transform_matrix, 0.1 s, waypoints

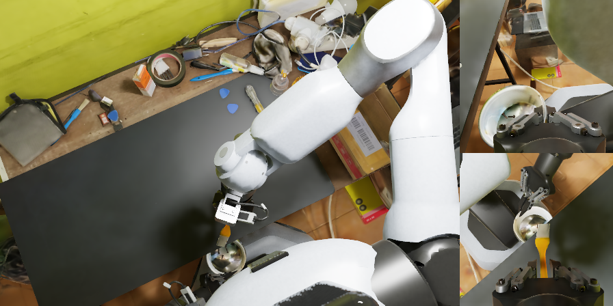R 217 14 62, -21 21 -96, 67 74 2, 21. L 86 59 -69, 8 -71 -70, -99 1 -12, 5. Camera 156 42 1123, 19 -9 -98, -44 -90 0
right matrix: -0.714 0.669 -0.205 0.217 0.636 0.743 0.208 0.014 0.292 0.018 -0.956 0.062; gripper: 0.021
left matrix: -0.094 -0.993 0.078 0.086 -0.706 0.011 -0.708 0.059 0.702 -0.121 -0.702 -0.069; gripper: 0.005

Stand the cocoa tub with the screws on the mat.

right matrix: -0.618 0.755 -0.218 0.245 0.706 0.655 0.267 -0.003 0.345 0.011 -0.939 0.048; gripper: 0.014
left matrix: -0.095 -0.992 0.079 0.086 -0.705 0.011 -0.709 0.058 0.702 -0.123 -0.701 -0.069; gripper: 0.000
